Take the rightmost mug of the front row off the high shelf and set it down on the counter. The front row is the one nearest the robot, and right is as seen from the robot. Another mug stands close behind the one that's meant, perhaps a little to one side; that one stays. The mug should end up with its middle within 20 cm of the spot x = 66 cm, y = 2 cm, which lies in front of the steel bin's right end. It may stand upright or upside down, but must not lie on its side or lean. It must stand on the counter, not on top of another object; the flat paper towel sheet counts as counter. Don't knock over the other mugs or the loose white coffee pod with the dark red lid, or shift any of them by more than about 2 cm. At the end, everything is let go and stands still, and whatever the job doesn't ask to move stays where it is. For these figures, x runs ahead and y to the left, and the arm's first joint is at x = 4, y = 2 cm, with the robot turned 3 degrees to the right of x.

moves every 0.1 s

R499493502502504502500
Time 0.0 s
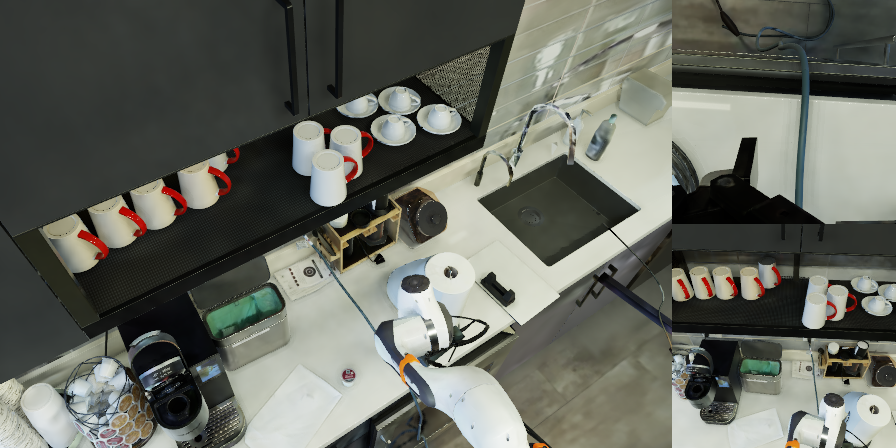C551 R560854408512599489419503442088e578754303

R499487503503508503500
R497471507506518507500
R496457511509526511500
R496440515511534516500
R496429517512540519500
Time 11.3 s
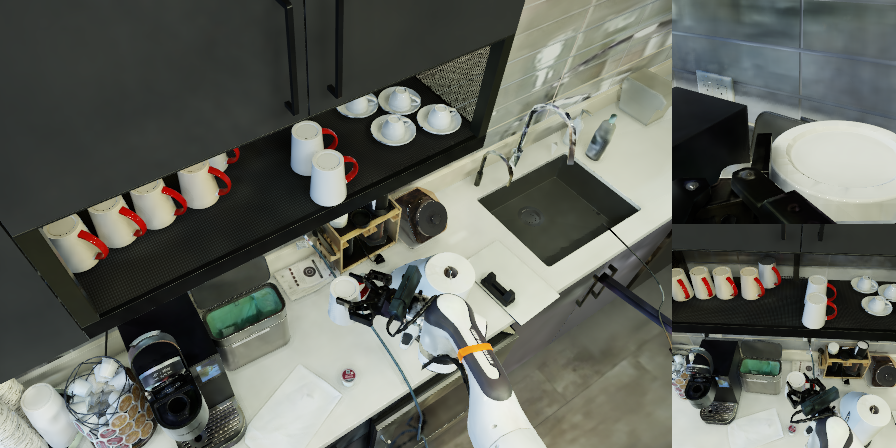C551 R506782426410509542542501591074e588757285

R462563487
R463564492
R462565496502501501490
R462567500
R461568503
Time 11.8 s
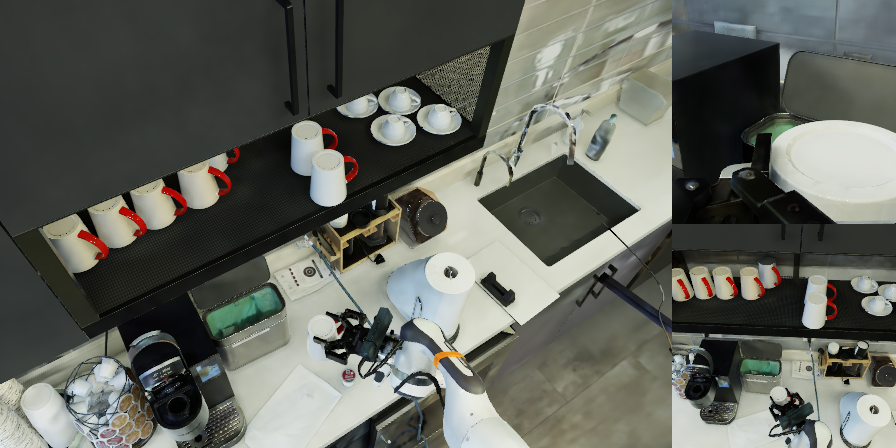C551 R490817416409510541541501591074e584756293

R461569507502500503490
R462570510502500504490
R465573515502500504490
R467576519502500504490
R472575523503501504490
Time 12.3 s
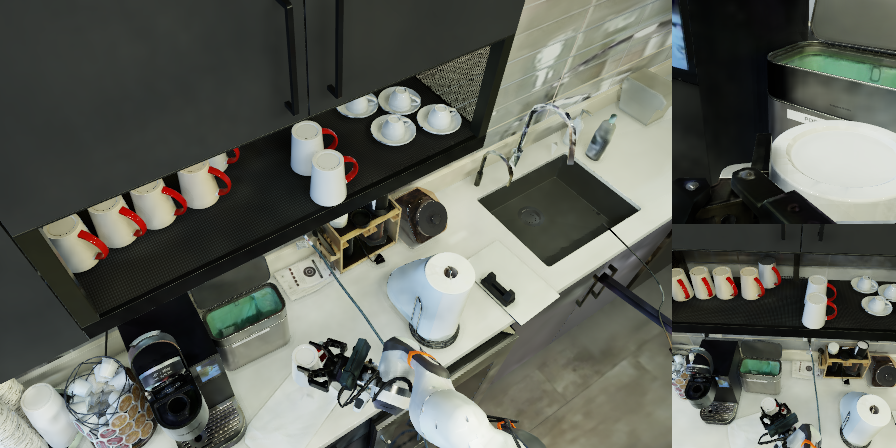C551 R478849411409511539540501592074e571755312

R476574526503501504490
R481563528503501504490
R483554530503501504490
R486537531503502504490
R488525531503502504490
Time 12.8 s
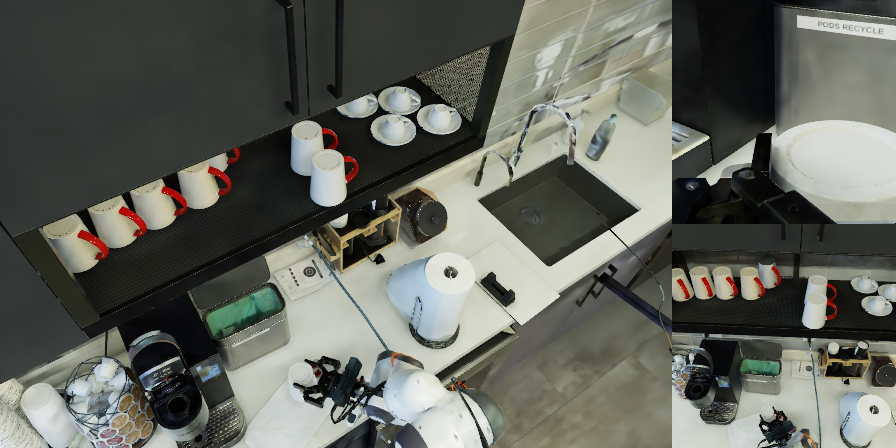C551 R475875411409512539539501592074e556762332

R490513529503502505490
R491504527503502505490
R492500525503502505490
R494503524502502504490
R495502523502502504490
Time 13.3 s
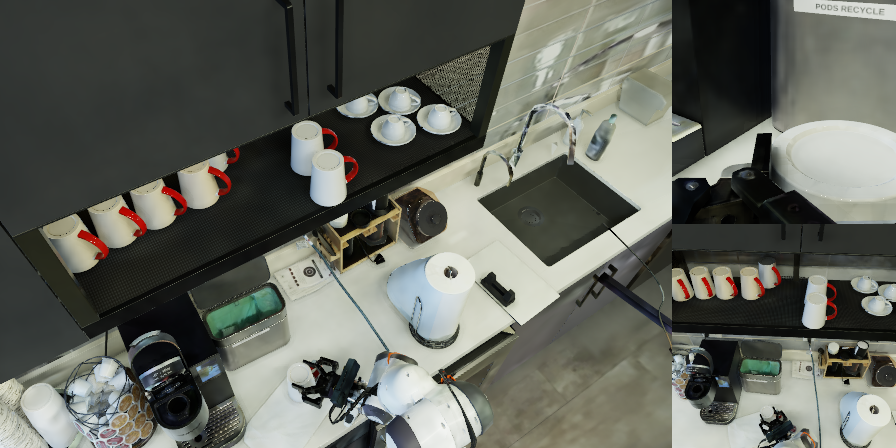C551 R474879412409511539539500592074e552765336

R496502522502502504490
R496502522501502503490
R497502522501502503490
R497502521501502503490
R497502521501502503490
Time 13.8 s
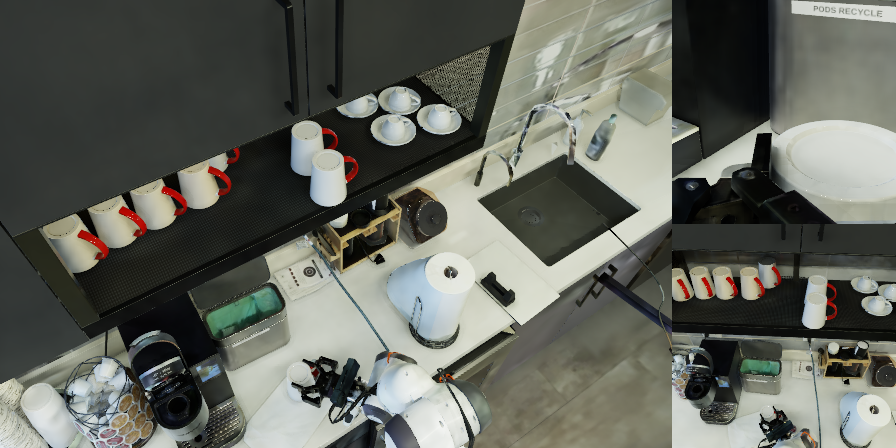C551 R473879414409509539540500592074e552765337

R497502520501502503490
R498502515
R498502508
R499502502
R500502499
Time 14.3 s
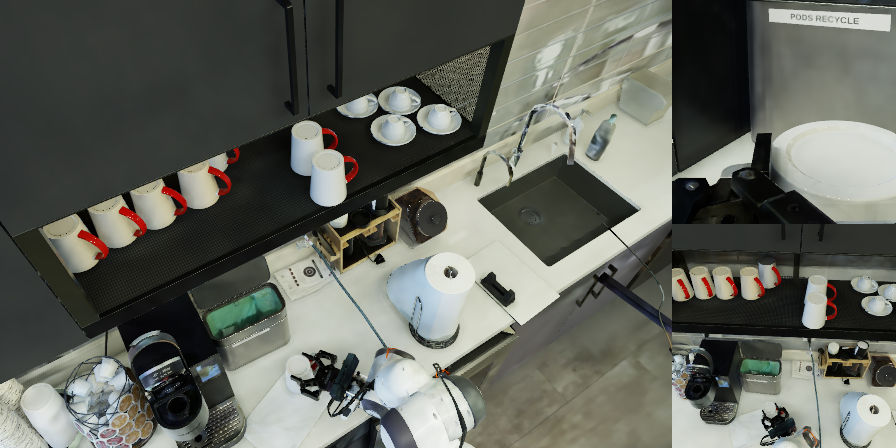C551 R472879419409506541541500591074e550768341

R501502497
R501502497
R501502497499500499514
R501502497499500499514
R501501497499500499514
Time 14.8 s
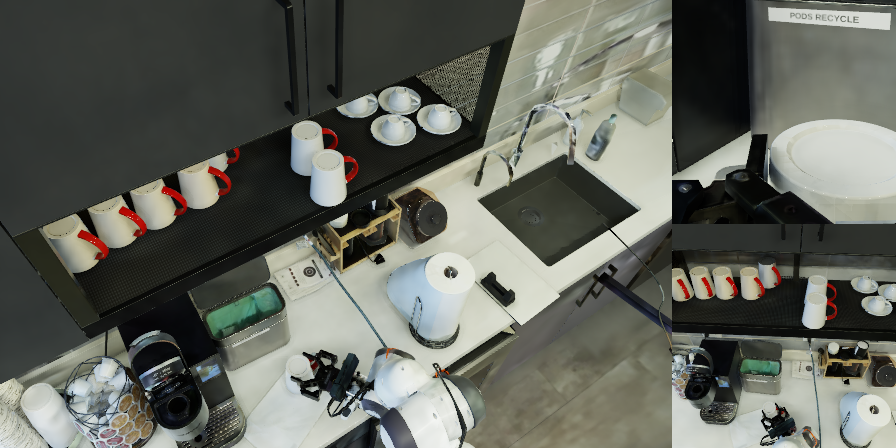C551 R473879418409506541541500591082e550768341

R501501497500499499510
R501499498
R501499498
R501499498
R501499498
R501499498
R501499498
R501499498
R501499498
R503492497
R505485496
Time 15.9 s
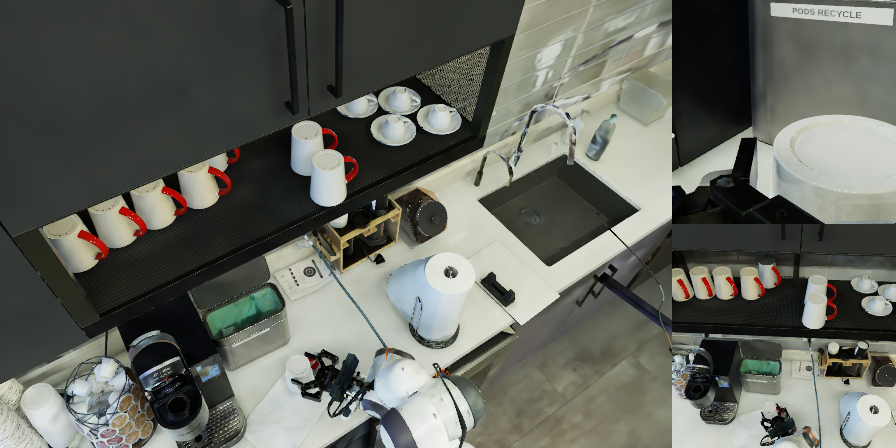C551 R473879418409508540540500591088e551767340

R512471493
R519458491
R526449488
R531444486498501503500
R529449486498501503500
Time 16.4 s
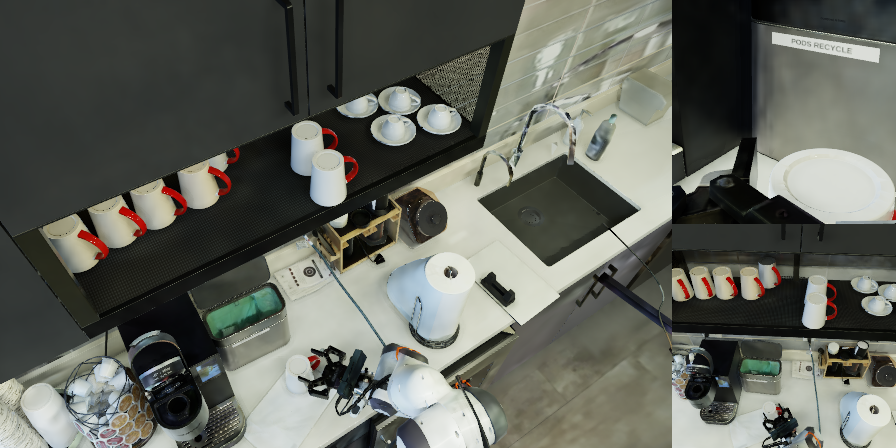C551 R479869416409509540540497592088e558761331

R525455486498501503500
R516468488498501503500
R508479491498501503500
R503488494498500503500
R501493497497500503500
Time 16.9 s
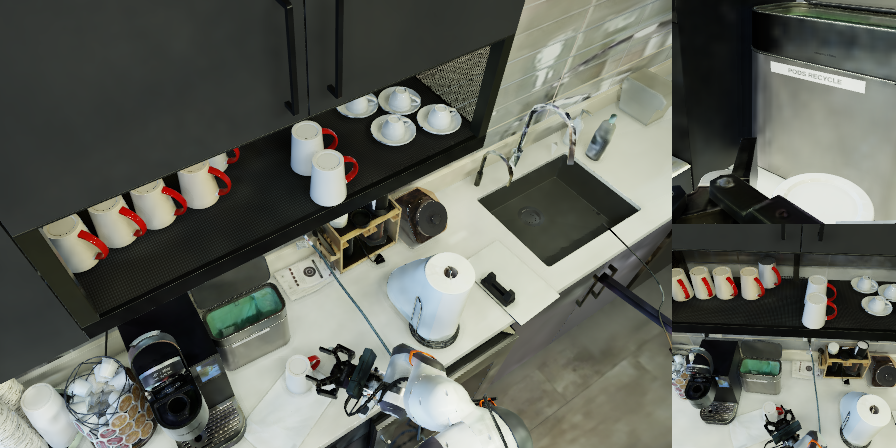C551 R484860413409509541541497591088e566757322

R500494498497500503500
R500494499498500503500
R500494499498500503500
R500494499
R500495499
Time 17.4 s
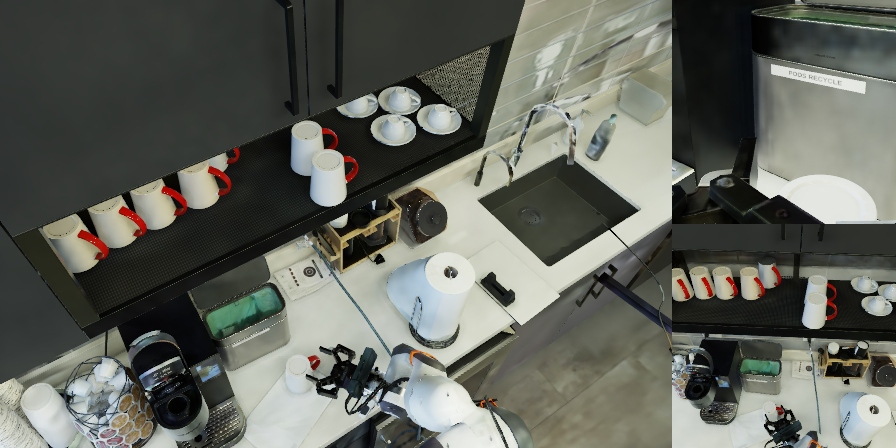C551 R484860413409509541541500591088e566757321

R499496499
R499498499
R499499499
hold
hold
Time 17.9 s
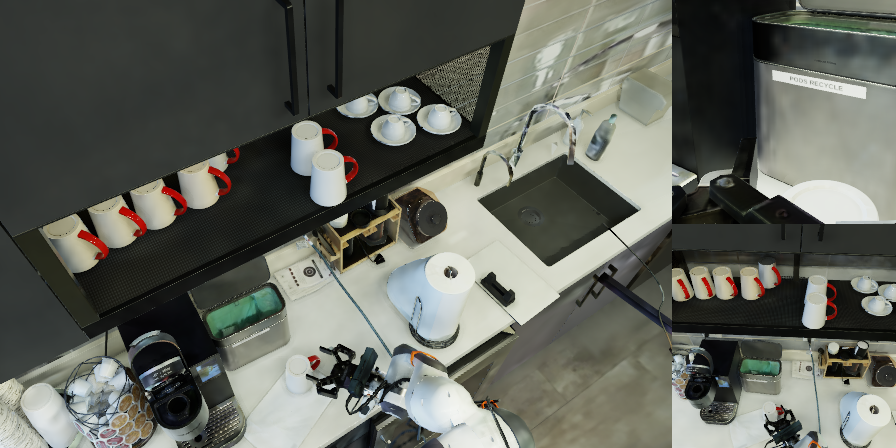C551 R484859413409507541541501591088e566757321

hold
hold
hold
hold
hold
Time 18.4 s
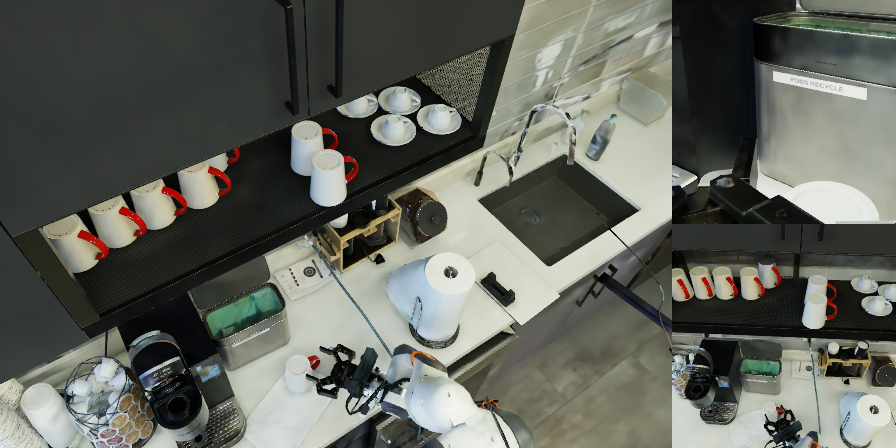C551 R484859413409507541541501591088e566757321

hold
hold
hold
hold
hold
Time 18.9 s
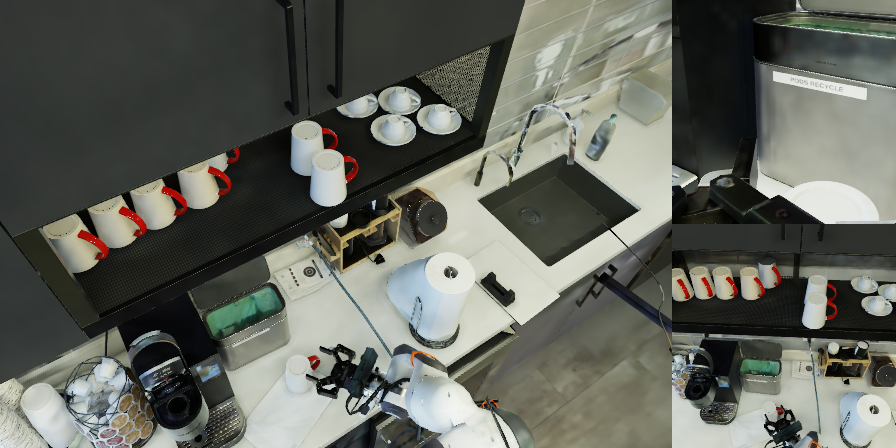C551 R484859413409507541541501591088e566757321

hold
hold
hold
hold
hold
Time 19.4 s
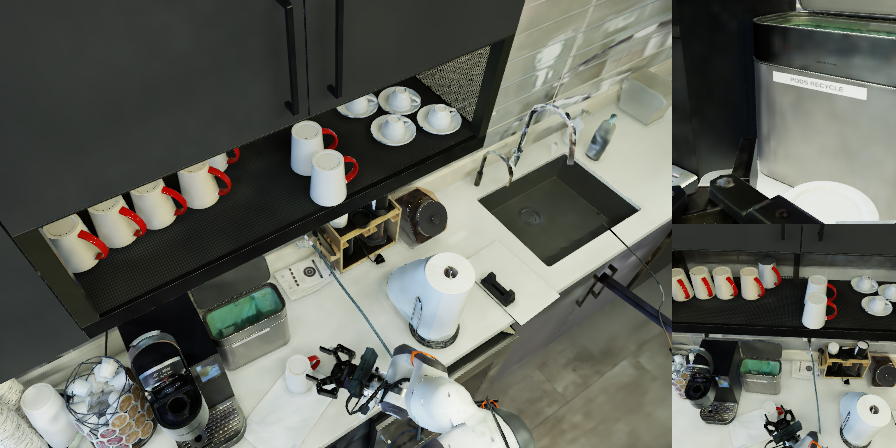C551 R484859413409507541541501591088e566757321

done
